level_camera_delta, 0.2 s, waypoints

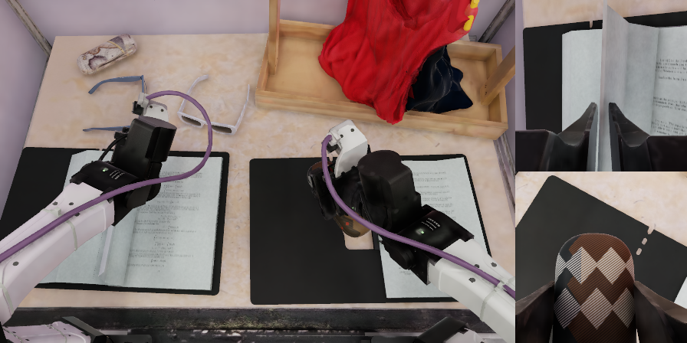R 116 694 293, -41 57 71, 87 0 50, 61. L -283 701 341, -41 61 68, 83 55 0, 10. Camera 841, -3 91 42, 100 3 0

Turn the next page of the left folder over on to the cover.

R500500500500500500459 L479507503501508492499
